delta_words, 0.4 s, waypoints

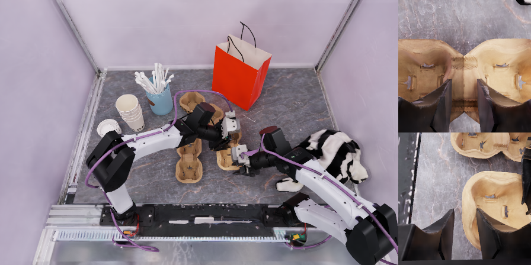R 103 826 317, -84 54 1, -7 -14 99, 30. L 89 832 420, 84 54 4, 5 -1 -100, 28. Camera 953, -3 87 49, 100 3 0

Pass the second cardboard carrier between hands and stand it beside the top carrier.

R left 2 down 4 away 4 tipaway 1 tipleft 1 close 1 L up 1 tipaway 0 close 12
